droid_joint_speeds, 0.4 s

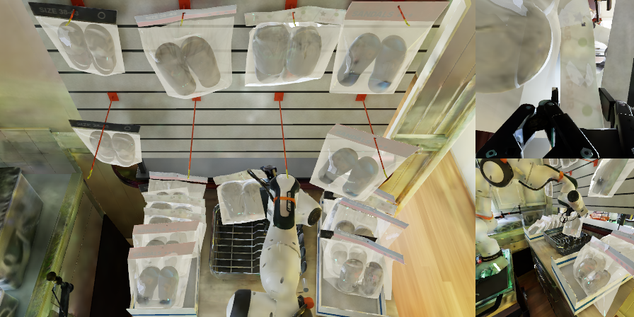R joints -30 25 20 -96 80 147 -17, 803 -86 292, 77 47 -43, 37 21 90, 46. Camera -16 2 1504, 59 2 -80, 3 -100 0

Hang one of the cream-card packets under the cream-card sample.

[-0.14, -0.27, 0.03, -0.26, 0.25, -0.21, -0.18, 0.93]
